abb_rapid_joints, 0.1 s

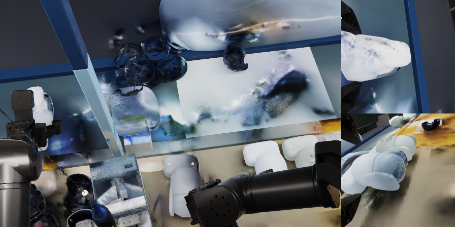R joints -79 -29 123 -98 49 -11 103, 411 -283 82, 35 -74 -57, 1 61 -79, 92. L joints -38 15 -8 -69 10 61 3, 667 331 71, 64 13 -75, -1 -99 -17, 88. Camera 195 -4 1014, 43 -6 -90, -14 -99 0
T_ROB_R: MoveAbsJ [-79.3,-28.9,123.0,-97.9,48.9,-10.9,102.9], vmax, fine, tool0;
T_ROB_R: g_MoveTo 91.7;
T_ROB_L: MoveAbsJ [-37.9,14.7,-8.1,-69.0,10.3,61.4,3.3], vmax, fine, tool0;
T_ROB_L: g_MoveTo 87.6;

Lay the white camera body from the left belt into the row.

T_ROB_R: g_MoveTo 92.4;
T_ROB_L: MoveAbsJ [-38.4,15.0,-8.3,-69.1,10.3,61.5,3.4], vmax, fine, tool0;
T_ROB_L: g_MoveTo 46.8;
